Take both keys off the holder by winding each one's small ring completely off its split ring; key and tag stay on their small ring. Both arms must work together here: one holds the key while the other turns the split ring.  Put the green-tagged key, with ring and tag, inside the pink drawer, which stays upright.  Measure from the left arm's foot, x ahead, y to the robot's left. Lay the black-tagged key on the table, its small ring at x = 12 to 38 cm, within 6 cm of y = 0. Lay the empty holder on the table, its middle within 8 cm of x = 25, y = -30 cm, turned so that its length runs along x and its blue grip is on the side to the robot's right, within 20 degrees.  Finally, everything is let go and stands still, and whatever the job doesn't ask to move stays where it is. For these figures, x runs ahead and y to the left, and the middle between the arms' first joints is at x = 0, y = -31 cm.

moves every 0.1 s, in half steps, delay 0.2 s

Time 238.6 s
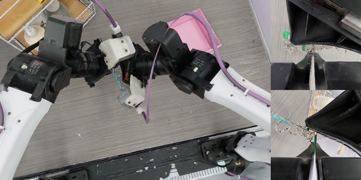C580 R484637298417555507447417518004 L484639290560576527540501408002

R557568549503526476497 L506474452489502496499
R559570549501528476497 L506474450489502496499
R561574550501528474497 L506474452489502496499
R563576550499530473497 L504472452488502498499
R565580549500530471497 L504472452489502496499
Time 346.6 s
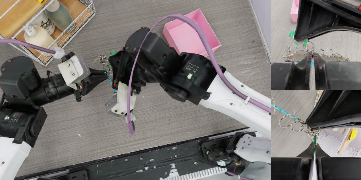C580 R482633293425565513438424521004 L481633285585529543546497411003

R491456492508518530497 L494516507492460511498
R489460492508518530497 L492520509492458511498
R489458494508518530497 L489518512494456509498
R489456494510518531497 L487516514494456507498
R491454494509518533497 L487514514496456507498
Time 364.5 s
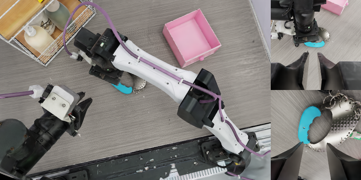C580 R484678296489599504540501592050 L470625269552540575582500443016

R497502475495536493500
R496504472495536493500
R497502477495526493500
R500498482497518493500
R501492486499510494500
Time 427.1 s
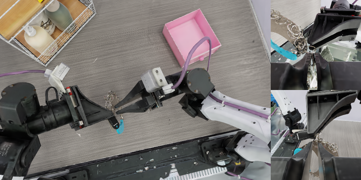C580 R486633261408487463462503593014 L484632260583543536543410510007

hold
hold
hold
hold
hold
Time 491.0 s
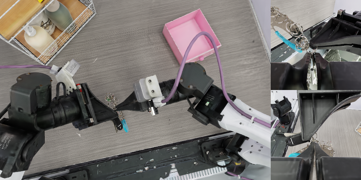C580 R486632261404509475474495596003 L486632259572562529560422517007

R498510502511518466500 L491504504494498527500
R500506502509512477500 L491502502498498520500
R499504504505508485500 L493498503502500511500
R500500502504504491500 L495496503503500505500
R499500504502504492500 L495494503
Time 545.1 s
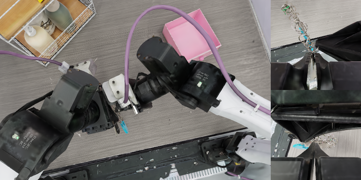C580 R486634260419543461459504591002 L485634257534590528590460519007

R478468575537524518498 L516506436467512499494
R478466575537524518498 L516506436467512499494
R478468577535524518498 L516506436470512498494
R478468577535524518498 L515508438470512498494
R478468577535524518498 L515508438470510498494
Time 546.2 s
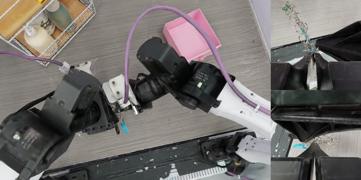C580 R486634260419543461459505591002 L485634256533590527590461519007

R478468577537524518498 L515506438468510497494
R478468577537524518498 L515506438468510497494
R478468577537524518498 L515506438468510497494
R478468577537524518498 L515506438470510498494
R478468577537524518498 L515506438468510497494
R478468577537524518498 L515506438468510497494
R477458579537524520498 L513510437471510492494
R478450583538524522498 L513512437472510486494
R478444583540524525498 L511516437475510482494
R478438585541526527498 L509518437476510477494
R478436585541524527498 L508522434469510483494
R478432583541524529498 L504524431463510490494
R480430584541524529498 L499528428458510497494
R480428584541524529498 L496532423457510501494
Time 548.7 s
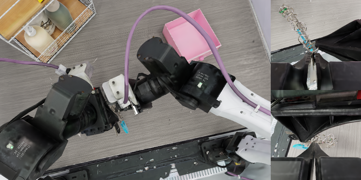C580 R486634260418543462459504591002 L485635257539586532587454517007

R481424582540524531498 L477546405448508512494
R481424582540524531498 L477546405448508512494
R481424582540524531498 L477546405448508512494
R480420584542524531498 L477546405448508512494
R480418584542524533498 L477546405448508512494
R482414584542524533498 L477546405448508512494
R482412586544524536498 L477546405448508512494
R482408586544524536498 L477546405448508512494
R482404586544524536498 L477546405448508512494
R482406586544524536498 L477546405448508512494
R482406586544524536498 L477546407448508512494
R482406586544524536498 L477546407448508512494
R482406586544524536498 L477546405448508512494
R482406586544524536498 L477546405448508512494
R482406586544524536498 L477546407448508512494
R482406586544524536498 L477546407448508512494
R482406586544524536498 L477546405448508512494
R485410589544526534498 L477546405448508512494
R487414591542526533498 L477546405448508512494
R488418594542528531498 L477546405448508512494
R490422594541530529498 L477546405448508512494
R494426597541530527498 L475546405448508512494
R496430597542532525498 L475546405448508512494
R497434600540532523498 L475548405448508512494
R499438600541534521498 L476548403446508513494
R499438600539532520498 L474548402446508513494
R498438598538532522498 L474548400446508513494
R498438598538532522498 L474548400446508513494
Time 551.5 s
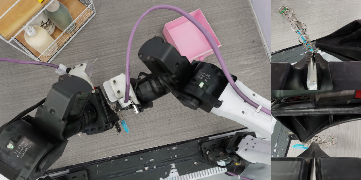C580 R486634261418544463460503592002 L486634257540586533587453517007

R498438598538532522498 L474548400446508513494
R496438597538532522498 L472548400446508513494
R496438597538532522498 L472548400446508513494
R496440595539530520498 L472548400446508513494
R496440597541530521498 L472548400446508513494
R500438598541532521498 L472548400446508513494
R504436599539532520498 L472548400446508513494
R508436600539532520498 L472548400446508513494
R511436601539532520498 L472548398446508515494
R514436599539532520498 L470550398444508515494
R514436597539532520498 L469552395443508517494
R517438595539530518498 L465554393441508516494
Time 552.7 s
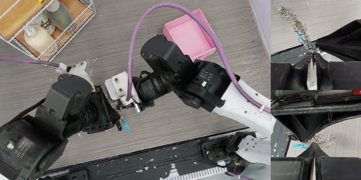C580 R487633262417543464462503592002 L487634258541584535586452516007

R517438595537530518498 L464556390441508518494
R513440595537530518498 L462556390441506520494
R511442594537528518498 L458558389440506522494
R509444592537528518498 L456560389440506522494
R509444592537528518498 L456560389440506522494
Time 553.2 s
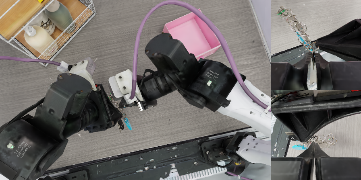C580 R488632263417543466463503593002 L488633259544583535585449514007

R509444592539528518498 L456560387440506524494
R507444591537528518498 L456562387438506524494
R507444591537528518498 L456562387438506524494
R507444591537528518498 L456560387438506524494
R511442592537528518498 L456560387438506524494
R513440593537528518498 L456560387438506524494
R515438593539528518498 L456560387438506524494
R517436594539528518498 L455562386440506524494
R517434594539528518498 L455562386438506524494
R517434592539528518498 L453564386437506526494
R517434592537528516498 L451564385437506528494
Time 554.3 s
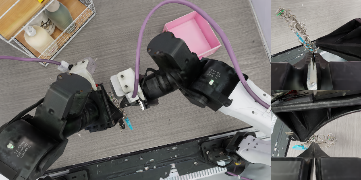C580 R489631263416543466463503593002 L489632259545582536584448513007

R519432592539528516498 L449566385437506528494
R517432592539528516498 L447566385437504530494
R516434591539528516498 L446568386438504530494
R514434591539528516498 L444568386438504530494
R514436591537528516498 L444568386438504532494
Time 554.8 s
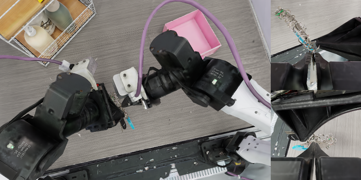C580 R490631263416543466463503593002 L490632259547581535583446512007

R514434591537528516498 L444568386438504532494
R512434590537528516498 L444568386438504532494
R512436590539528516498 L444568386438504532494
R512436590539528516498 L444568386438504532494
R512436590539528516498 L444568386438504532494
R513436584536526516498 L441568392440502532494
R514436577534524515498 L440566397442502533494
R516436571532522515498 L439566403444500531494
R517436563528520514498 L437564409446498532494
R519436557526518514498 L434564415448496534494
R520438551524516513498 L433564420452494535494
R521438547522514513498 L430562426454492535494
R522438541520514512498 L428562434456490536494
R523438536518512512498 L425562439458488536494
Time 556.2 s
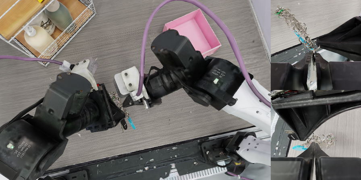C580 R491630263416542465463504593002 L490632259548581535583445513007

R522440531516510512498 L422562445459488538494
R522440529516510512498 L424562445461488539494
R523440525516508512498 L423560449463486539494
R525442519514508511498 L420560452465484540494
R525442518512506511498 L420560454465484540494
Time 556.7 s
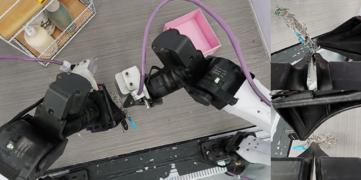C580 R491630263417542464463505593002 L491631259549580534582444513007

R523442519512508511498 L420562454465486540494
R523442519512508511498 L420562454465486540494
R523444519512508511498 L420562452465486540494
R523444519512508511498 L420562452465486540494
R523444519512508511498 L420562454465486540494
R523444519512508511498 L420562454465486540494
R523444519512508511498 L420562452465486540494
R523444519512508511498 L420562452465486540494
R521450519512508509498 L429556458468488536494
R517456516511506508498 L436550462471488533494
R516462514509506506498 L446546466473490529494
R512468513509506506498 L455540472476492526494
R510474510507506504498 L462534476479492522494
R506482509505506503498 L469528481484492519494
R505484507505504503498 L474526486486494518494
R503488505504504501498 L480522490489494514494
R501492504 L483518492489496512494
R501492504 L483518492489494512494
R499496504 L489516494492496511494
R497498504504502501498 L493512496492496509494
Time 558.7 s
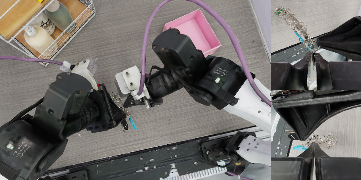C580 R492630263417542464463505593002 L491631259549580534582444514007

R497502504502502498498 L498508500494498507494
R495504503 L500508500495498505494
R497502504 L498508500495498505494
R497502504 L498508500495498505494
R497502505 L498508500495498505494
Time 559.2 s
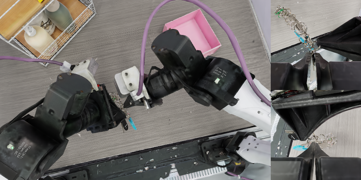C580 R491630263417543465463505593002 L491631259548581534582445514007

R497502505 L498508500493498505494
R499502506 L498508500495498505494
R498502508 L498508500495498505494
R499502506 L498506498495498503494
R497500504 L498506498
L499504496
L501502496
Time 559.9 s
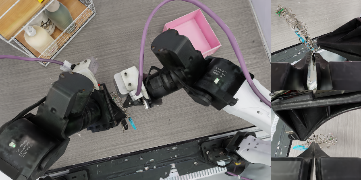C580 R491631263417544465464505593002 L490632259547582534583446515007

L500502498
R500496502
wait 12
R496500499498500508498 L503504496497500504495
R492502498497502514498 L503508495494500507495
R490506498494502521498 L503508496494500511495
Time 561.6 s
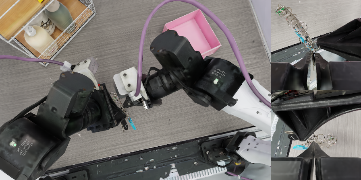C580 R491631263417544465464505593002 L490632259546582533583447516006

R490498500492502529498 L502500498496500509495
R489488504491502535498 L500488500498500508495
R487484505490502539498 L498484502501500506495
R485484505489502541498 L498484502500500508495
R487488503489504543498 L498486502500502508495
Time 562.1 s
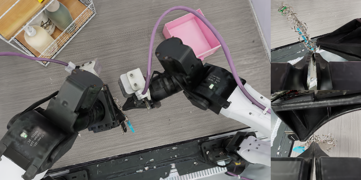C580 R490635261413532463463508593002 L490635257540588527587455519006

R487488503487504540498 L498486502502502509495
R489486506487504540498 L500484502503502507495
R486484507486504538498 L499482504505502507495
R486490507484504536498 L497486504504502509495
R488494508485506532498 L499490504502502509495
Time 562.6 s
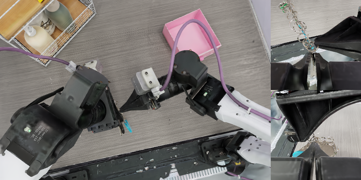C580 R489635260409508460461506592002 L488635256533591524590462521006

R490494508484508527498 L501488504503502505495
R494490511488510520498 L505486507506502501495
R496490511489510512498 L505486507506502499495
R495492513491512504498 L507486508509502498495
R495494515492512500498 L504490511507502497495
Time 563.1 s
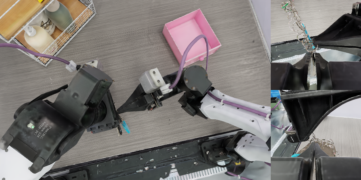C580 R487635259410490458458504591002 L487635256528594522592468522006

R492498517490512498498 L504494511506500499495
R492500517490512498498 L504494511506500499495
R493500515490512498498 L504494511506500499495
R493502515492510498498 L504496509
R493502513494510499498 L505498507
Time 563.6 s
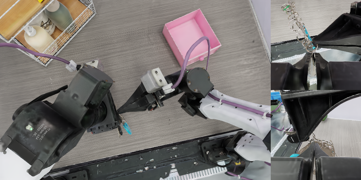C580 R487634259410488459458504591002 L487634256528593523592467521006

R496504511496508499498 L505498505
R496504509496506499498 L505498503
R497504505 L506498499
R497504504 L507498497
R497502504 L507498497
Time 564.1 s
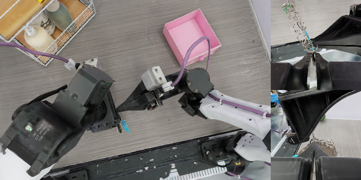C580 R487634261408487462461506592002 L487634257527593525593468520006

R497504504 L509498498
R497504504 L509498498
R497504504 L509498498
R497504504 L507498497
R497502504 L507498497
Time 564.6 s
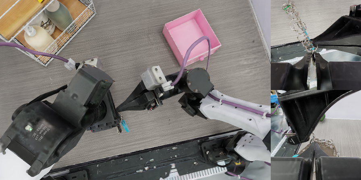C580 R487634261408487462461507592002 L487634257526593525593468520006

R497504504 L509498498
R497504504 L507498497
R497502504 L509498498
R497504504 L507498497
R497504504 L509498498
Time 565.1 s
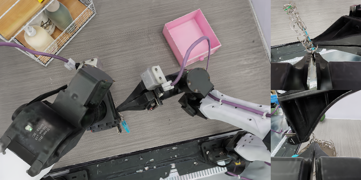C580 R487634261408487462461507592002 L487634257527593525593468520006

R497504504 L509498498
R497502504 L507498497
R497504504 L509498498
R497502504 L507498497
R497504504 L507498497
R497504504 L507498497
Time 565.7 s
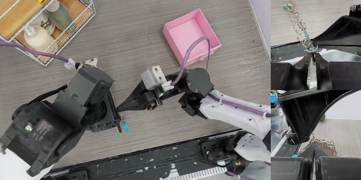C580 R487634261408487462461507592002 L487634257527593525593468520006

R497502504 L509498498
R497502504 L509498498
R497504504 L507498497
R497504504 L507498497
R497504504 L509498498
R497502504 L509498496
R497504504 L507498497
R498506512500504498498 L509498488495502495495
R496508520498508498498 L510498480493504494495
R495510525498510498498 L510498473491504494495
R495512532496514497498 L507498465487506495495
R495512536495516497498 L506498460485506495495
R494514540495520497498 L506498454483508494495
R495514542495520497498 L501498449480508498495
R497512544495520497498 L497500446480506500495
R496512546495520497498 L493500445479506502495
R496512548495522497498 L488502442477506503495
R498512549495522497498 L484504439476506505495
R498512549495522497498 L480506439476506507495
R500512549495522497498 L475508435474504509495
R500512549495522497498 L469510434473504511495
R500512549495522497498 L467510434473504511495
R500512549495522497498 L467510434473504511495
R500512549495522497498 L467510432473504511495
R500512549495522497498 L469510432473504511495
R500512549495522497498 L467510432473504511495
R500512549495522497498 L467510432473504511495
R500512549495522497498 L469510432473504511495
R500512549495522497498 L467510432473504511495
R500512549495522497498 L467510432473504511495
R500512547495522497498 L465510431473504513495
R500512547495522497498 L462512431472504515495
R500512547495522497498 L458514430470502516495
R502512547495522497498 L454514429470502516495
R502512547495522497498 L452516427470502518495
R502514547495522497498 L448516426469502520495
R504512548495522497498 L444518425469502522495
R504514548495520497498 L440518424469500522495
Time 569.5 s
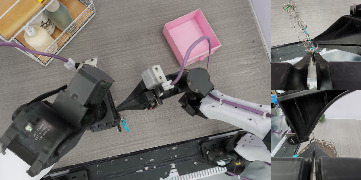C580 R487634261408487463462507592002 L487634258526593526593468520006

R504514548495520497498 L439520422468500524495
R506514548496520497498 L435520421466500526495
R504514548496520497498 L435520421466500526495
R504514548496520497498 L435520421466500526495
R504514548496520497498 L435520421466500526495
R504514548496520497498 L435520421466500526495
R504514548496520497498 L435520421466500526495
R505512546496520497498 L435520421466500526495
R505512546496520497498 L435520421466500526495
R504514548496520497498 L435520421466500526495
R502512560498522498498 L435520421466500526495
R499510571500522498498 L435520421466500526495
R497510581500524500498 L435520421466500526495
R495508591502524500498 L435520419466500526495
R494506595504526501498 L436520415464500523495
R494504595504526501498 L439520410461502522495
R497504593504528501498 L443520402457504520495
R497504593504528501498 L444522396455504519495
R499502594504528499498 L447522393453506519495
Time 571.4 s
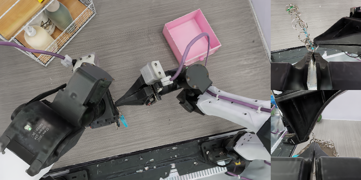C580 R486634265408486464463505593002 L485634261523592532593470521006

R501502594504530499498 L447522391453506519495
R504500595505530497498 L448522389451506518495
R506500595505532495498 L446522386451506518495
R510500596505532495498 L447524385449506518495
R517498595506532493498 L447524383449506518495
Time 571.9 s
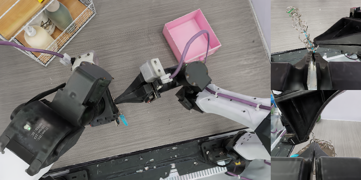C580 R485634266408486463463503593002 L485634262522591534593470521006

R521498594504532493498 L448524381447506517495
R523498593504532493498 L444526376447508519495
R520500588503532495498 L441528373444508521495
R517502585503530496498 L440530369442508523495
R514504581503528496498 L438530366442508523495
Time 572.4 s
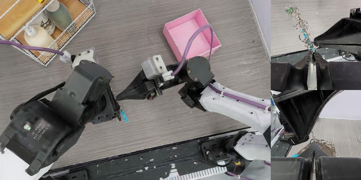C580 R487633268407489465464502593002 L486633264524590537592467521006

R512504580503528496498 L438530366442508523495
R512504578503528496498 L440530369442506523495
R508504577501528496498 L445526372445508519495
R508504577500528498498 L445526372445508519495
R508504577500528498498 L445526372445508519495
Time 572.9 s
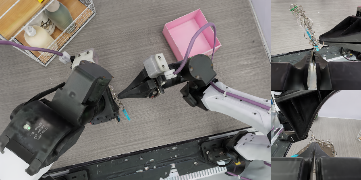C580 R488633269407490465465502594003 L485633264522591536593469521006

R508504577500528498498 L445526372445508519495
R508504577500528498498 L445526372445508519495
R509504575500528498498 L445526372445508519495
R509504575500528498498 L445526372445508519495
R509504575500528498498 L445526372445508519495
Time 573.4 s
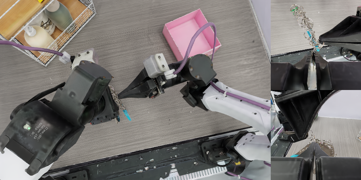C580 R488633270407490465465502594003 L485633264522591536593469521006

R509504575500528498498 L445526372445508519495
R509504575500528498498 L445526372445508519495
R509504575500528498498 L445526372445508519495
R509504575500528498498 L445526372445508519495
R509504575500528498498 L445526372445508519495
R509504575500528498498 L445526372445508519495
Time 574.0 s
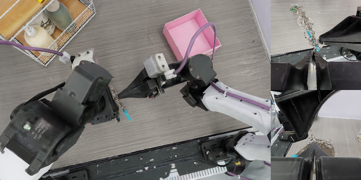C580 R488633270407490465465502594003 L485633264522591536593469521006

R509504575500528498498 L445526372445508519495
R509504575500528498498 L445526372445508519495
R509504575500528498498 L445526372445508519495
R509504575500528498498 L445526372445508519495
R509504575500528498498 L445526372445508519495
R509504575500528498498 L445526372445508519495
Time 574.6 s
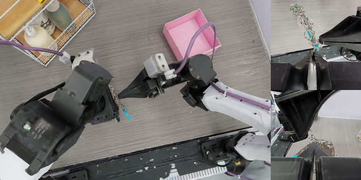C580 R488633270407490465465502594002 L485633264522591536593469521006

R509504575500528498498 L445526372445508519495
R509504575500528498498 L445526372445508519495
R509504575500528498498 L445526372445508519495
R509504575500528498498 L445526372445508519495
R509504575500528498498 L445526372445508519495
R505496583502536502498 L453530384450506516495
R501490590501544506498 L459532393454506515495
R502486588503544507498 L461536396453506509495
R502484586502542509498 L463540396454504503495
R501480584504542509498 L464544398456504495495
R502474578508538512498 L466544399455502489495
R503470574510538512498 L468542399456502487495
R502466570510536512498 L468546399456502487495
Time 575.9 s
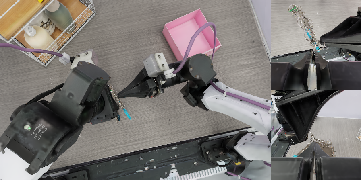C580 R488633270406490467466502594003 L485635264526589537591465521006

R502462566511534515498 L470550402454502486495
R503458564513532515498 L472552402454502486495
R501454562515532517498 L471554404453502488495
R502452558515530517498 L473558404453502488495
R503448556517530518498 L473560406453500490495
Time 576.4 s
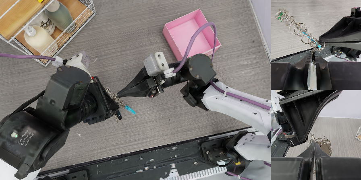C580 R488633271406490468467503594003 L485635265538584540585452521006

R503446556516530520498 L473560406453500492495
R503446556516530520498 L473558406451502498495
R503446556516530520498 L471558406450502504495
R503446554517528518498 L471558406449504508495
R503446554517528518498 L471558406449504508495
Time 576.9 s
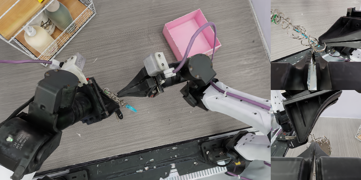C580 R487633271406490468468503595003 L486636265548577542578441520006

R503446554517528518498 L471558404449504508495
R503448554517528518498 L471558404449504510495
R503448554517528518498 L471558406451504510495
R503448554517528518498 L471558406451504510495
R503448554517528518498 L471558406451502510495
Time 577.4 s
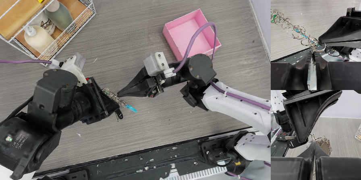C580 R487633271406490468468503595003 L486636265548577541578440520006

R503448554517528518498 L471558406451502510495
R503448554517528518498 L471558406451504510495
R503448554517528518498 L471558406451504510495
R499452555515530517498 L482554419457506511495
R496456556513530515498 L494550433463506513495
R494464548512526513498 L497542444469506510495
R494470538510522510498 L499536455474506509495
R495470536510520510498 L500534453474506507495
R494474529510516510498 L502526460477506503495
R495478522509514508498 L504522462479506502495
R494480517509510508498 L507518467482506500495
R495482513509510506498 L506516471484504499495
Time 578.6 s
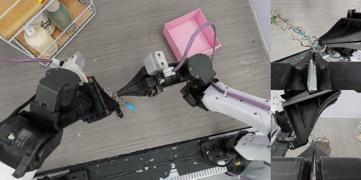C580 R487633272405490470469504595002 L486636266547578542579442520006

R496486509507508506498 L507512475486504499495
R495488505507506504498 L509510477488504498495
R496492501505504503498 L510506480490504498495
R496492499505502503498 L510506482491504496495
R496494499505502503498 L510506482491504496495
R496492501505502503498 L510506482491504496495
R496492499505502503498 L510506482491504496495
R496492499505502503498 L510506482491504496495
R496492499505502503498 L510506482491504496495
R496492501505502503498 L510506482491504496495
R496492501505502503498 L510506482491504496495
R496492501505502503498 L510506482491504496495
R496492499505502503509 L510506482491504496495
R496492499505502503500 L510506482491504496495
R496492499505502503500 L510506482491504496495
R496492499505502503500 L510506482491504496495
R498494500506502501500 L508506483491504496495
R498494500506502501500 L508506483491504496495
R500494500506500501500 L505506487490502498495
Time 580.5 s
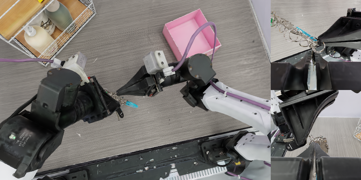C580 R487633272405489471471504596003 L486636266547578542579442520006

R501496496 L500506490494500501495
R505506478501486496500 L488500516505492503495
R506512473499482494500 L483494531511488504495
R506512471497480493500 L483494533513490505495
R506512473497482493500 L485494532513490505495
